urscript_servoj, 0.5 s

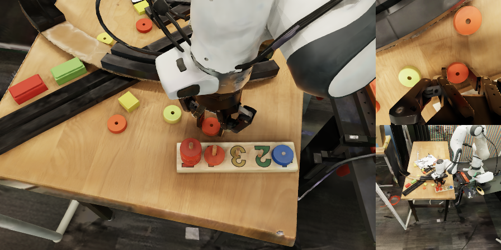R joints 2 20 10 -139 -7 159 -46, 477 117 14, 0 0 -100, -90 44 0, 36. Camera 519 388 544, 0 -46 -89, -100 -1 0
servoj([0.0353, 0.3473, 0.1802, -2.4270, -0.1237, 2.7818, -0.7947])
rq_move(144)

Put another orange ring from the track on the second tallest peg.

servoj([0.0248, 0.3091, 0.1917, -2.4363, -0.1064, 2.7536, -0.8092])
rq_move(192)
